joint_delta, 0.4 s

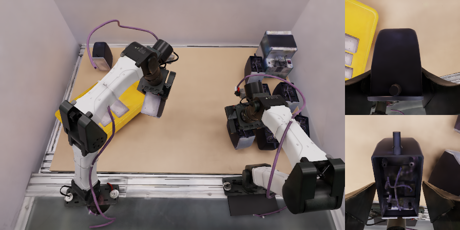R joints 2 67 47 -52 -1 -4, 206 -296 91, 29 3 -96, 12 -99 1, 84. L joints -41 117 122 -76 -5 -17, 326 35 189, 29 -13 -95, -39 -92 1, 62. Camera -117 -5 842, 47 -2 -88, -6 -100 -1

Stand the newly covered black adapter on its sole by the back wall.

R501504498505500500499 L634425449853484598478
